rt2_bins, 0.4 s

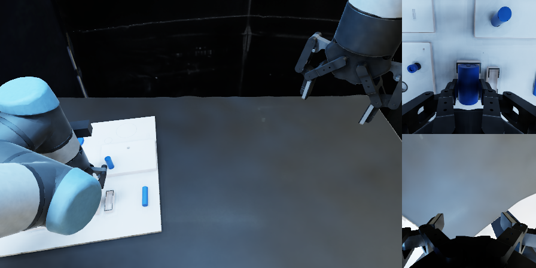R 337 -255 314, 0 1 -100, -67 -74 -1, 85. L 356 224 54, 0 0 -100, 11 -99 0, 30. Camera 22 -30 597, 68 -2 -73, -5 -100 -1

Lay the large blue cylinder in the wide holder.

0 128 128 128 128 128 128 0 129 128 124 128 128 128 241
